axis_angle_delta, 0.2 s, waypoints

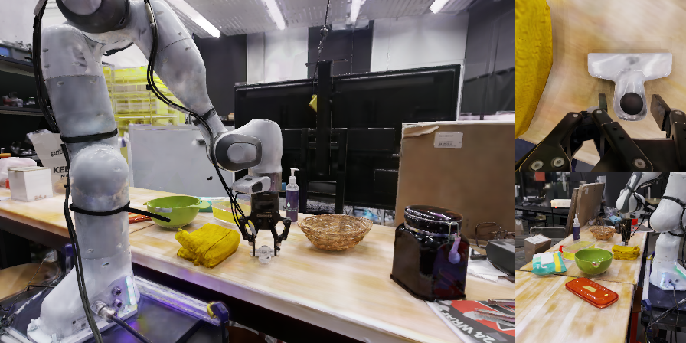R 230 -316 26, -2 -1 -100, 39 -92 0, 52. Camera -396 -593 340, 89 43 -14, 43 -90 0

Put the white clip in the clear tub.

position: 0.2 0.3 -0.6; rotation: 0.37 -0.74 0.56 1.2; gripper: 1.2
